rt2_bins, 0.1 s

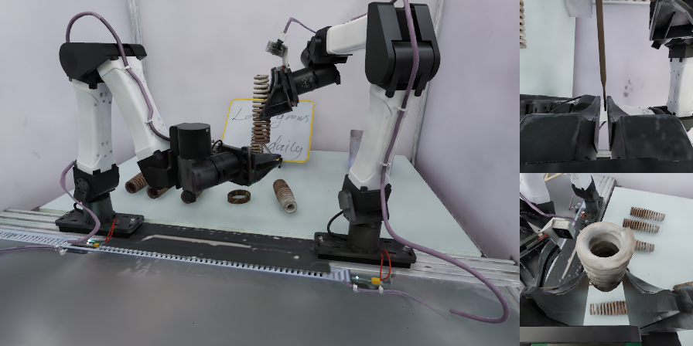R 179 -59 268, -26 92 -30, 96 27 -2, 47. L 39 -108 191, 84 -54 0, 1 2 100, 4. Camera -598 -197 403, 92 17 -36, 18 -98 0

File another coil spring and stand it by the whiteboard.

0 128 128 128 128 128 128 251 128 128 128 128 128 128 255
